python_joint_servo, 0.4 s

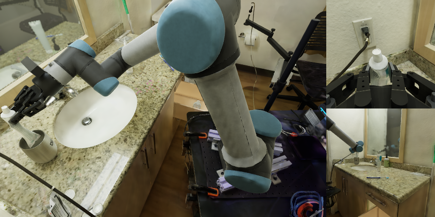R joints -208 -59 97 -162 -25 -47, -1 758 210, -69 64 -34, 70 71 -10, 30. Camera -353 322 618, 67 -1 -74, -1 -100 0
arm.servo_j([-3.633, -1.037, 1.690, -2.824, -0.429, -0.815])
arm.gripper.move(0.030)

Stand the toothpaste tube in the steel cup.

arm.servo_j([-3.631, -0.992, 1.726, -2.906, -0.431, -0.811])
arm.gripper.move(0.000)
